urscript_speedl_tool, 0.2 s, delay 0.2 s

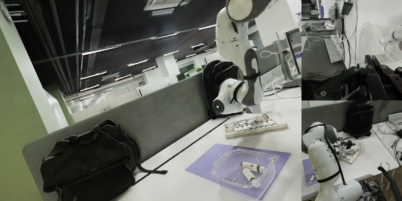R 562 287 893, 82 28 49, -26 96 -12, 5. Camera 411, -2 6 100, 93 37 0

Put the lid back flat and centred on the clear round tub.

speedl(in_tool([-0.004, -0.003, 0.014, 0.01, 0.01, 0.03]), a=5)
rq_move(254)
